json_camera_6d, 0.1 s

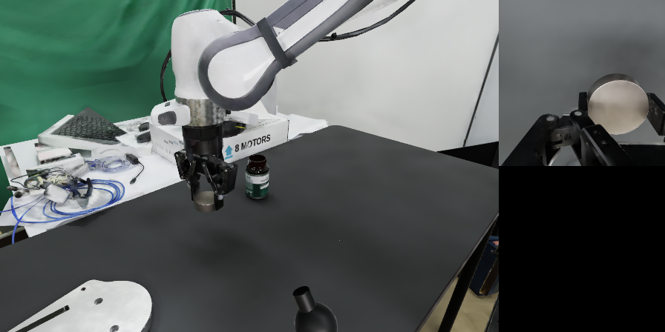R -87 70 649, 0 90 43, 83 24 -50, 54. Camera 463, 0 -90 -44
{"arm": {"position": [-0.087, 0.070, 0.649], "rotation": [0.558, -0.358, 0.749, 0.830, 0.241, -0.503], "gripper": 0.054}}

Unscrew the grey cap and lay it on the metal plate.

{"arm": {"position": [-0.104, 0.089, 0.628], "rotation": [0.560, -0.361, 0.746, 0.828, 0.247, -0.503], "gripper": 0.014}}
